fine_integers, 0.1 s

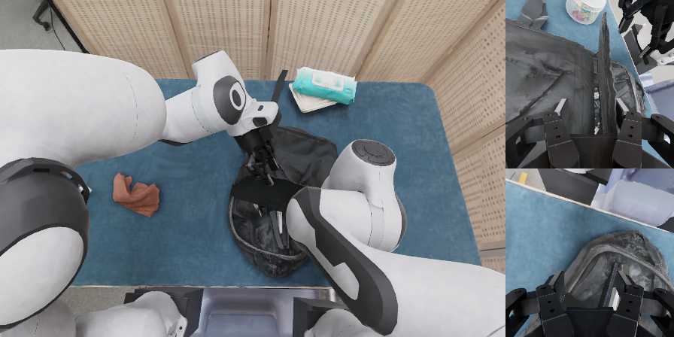R 250 -158 131, -27 6 -96, -32 93 15, 60. L 395 -30 155, -46 -48 -75, -89 20 41, 52. Camera 135 1 841, 36 2 -93, 9 -100 1
24957,-15769,13097,5051,-28373,-1578,5971,39451,-2975,15524,16288,-17841,685,5189

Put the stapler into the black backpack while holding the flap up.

24617,-19514,14293,6090,-28064,-1861,5969,39347,-2968,15772,16299,-18100,829,5176
